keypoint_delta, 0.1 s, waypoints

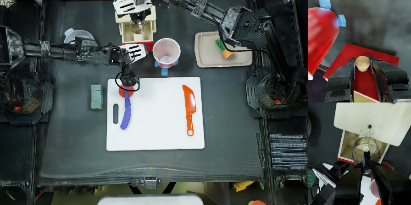R -57 807 452, -11 99 5, 92 8 38, 10. L -61 925 387, 39 84 38, -89 45 -6, 22. Camera 982, 0 98 20, 100 0 0

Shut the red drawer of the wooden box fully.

R489547498520503498501500490 L501499501519491500480511497
